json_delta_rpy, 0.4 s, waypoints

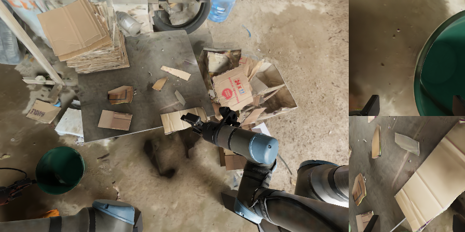R 417 -27 517, 53 44 -72, -46 -57 -68, 88. L 300 758 216, 13 -22 -97, 48 -84 26, 87. Camera 258 120 1139, 30 -15 -94, -19 -98 9

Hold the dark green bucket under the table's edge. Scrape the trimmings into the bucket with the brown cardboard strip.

{"right": {"position": {"x": -28.1, "y": 6.4, "z": -16.8}, "rotation": {"roll": 4.8, "pitch": 2.6, "yaw": -1.7}}, "left": {"position": {"x": 0.0, "y": -0.1, "z": -0.2}, "rotation": {"roll": 0.0, "pitch": 0.1, "yaw": 0.0}}}
